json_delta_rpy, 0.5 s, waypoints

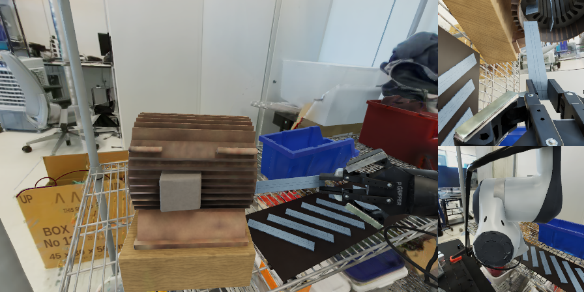R 531 128 151, 67 70 -25, 30 6 95, 21. Camera 267 423 365, 87 -27 -42, -26 -96 7

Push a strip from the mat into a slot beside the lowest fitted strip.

{"arm": {"position": {"x": -3.0, "y": 2.2, "z": 11.8}, "rotation": {"roll": -0.4, "pitch": -1.1, "yaw": 0.1}, "grip": 0.00}}
